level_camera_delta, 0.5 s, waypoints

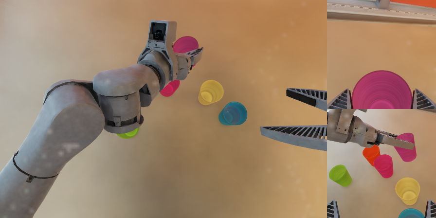R 244 340 78, -61 71 35, 69 26 68, 114. L 84 479 294, 42 64 65, 91 -30 -30, 82. Camera 626, 4 97 23, 100 -4 0

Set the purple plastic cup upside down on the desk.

R451512562471535557483 L475434478482482430494
